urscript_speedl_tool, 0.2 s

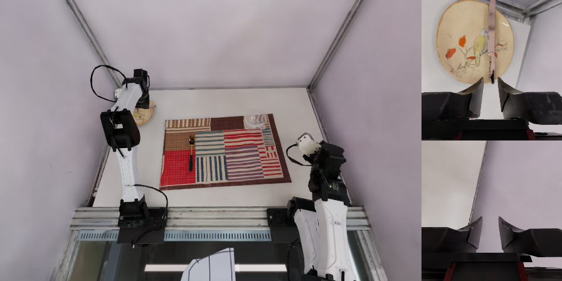R 440 666 313, 50 47 73, 47 -85 22, 38. L -382 777 686, -49 82 30, -7 -38 92, 31. Camera 860, -2 86 51, 100 3 0

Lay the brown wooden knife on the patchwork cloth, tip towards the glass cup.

speedl(in_tool([0.000, 0.000, 0.000, 0.01, 0.01, -0.01]), a=5) # right
rq_move(142) # right
speedl(in_tool([0.003, 0.003, 0.007, -0.03, 0.00, -0.01]), a=5) # left
rq_move(160) # left
